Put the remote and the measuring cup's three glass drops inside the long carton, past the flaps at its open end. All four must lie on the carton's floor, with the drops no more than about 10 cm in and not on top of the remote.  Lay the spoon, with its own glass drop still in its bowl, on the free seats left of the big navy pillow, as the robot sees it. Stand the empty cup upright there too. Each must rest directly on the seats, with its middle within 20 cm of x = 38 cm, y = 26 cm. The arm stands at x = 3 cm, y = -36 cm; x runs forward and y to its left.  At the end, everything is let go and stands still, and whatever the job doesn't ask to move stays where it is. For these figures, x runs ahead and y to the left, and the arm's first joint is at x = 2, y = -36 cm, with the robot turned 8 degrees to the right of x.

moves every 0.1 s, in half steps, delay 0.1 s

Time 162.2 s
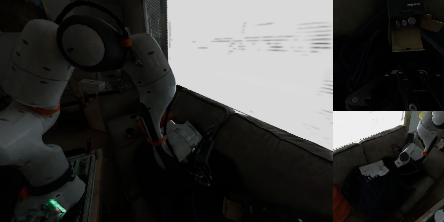C527 R548646348559576471451505413015e458501341

R476436573526514534500
R470444574527512536500
R459456577528512537500
R454462577528512537500
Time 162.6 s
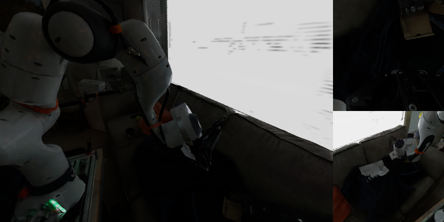C527 R548638361542588479441509420015e454497340

R461474547519506528500
R459480548516506528509
R458484555516508528509
R462488549515506526506
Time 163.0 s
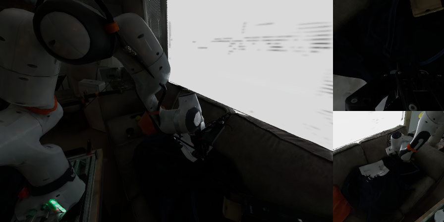C527 R544635373528595489434511425021e453495337

R466490560515506526506
R469496567516508528507
R472502568515506526507
R474508576518506527509
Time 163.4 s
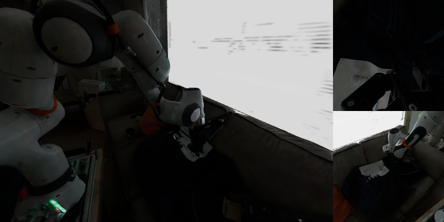C527 R539633383517598496428509431030e454495335

R474514581519506528507
R475516582521506528505
R475516587521508528508e533540499
R473516588521508528508e534542501
